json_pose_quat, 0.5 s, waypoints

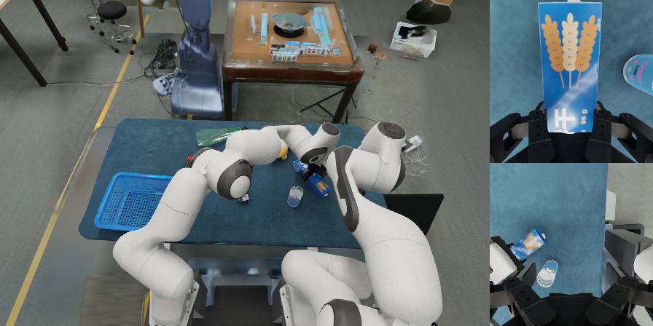R 298 -364 319, 4 0 -100, -100 -1 -4, 85. L 489 -303 75, -2 1 -100, -58 81 2, 44. Camera -186 -10 1157, 56 1 -83, 5 -100 2
{"right": {"position": [0.298, -0.364, 0.319], "rotation": [0.015, -0.711, 0.703, -0.016], "gripper": 0.085}, "left": {"position": [0.489, -0.303, 0.075], "rotation": [0.010, 0.305, -0.952, -0.009], "gripper": 0.044}}

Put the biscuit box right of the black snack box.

{"right": {"position": [0.298, -0.364, 0.318], "rotation": [0.014, -0.711, 0.703, -0.015]}, "left": {"position": [0.503, -0.317, 0.027], "rotation": [0.000, 0.285, -0.959, -0.003], "gripper": 0.005}}
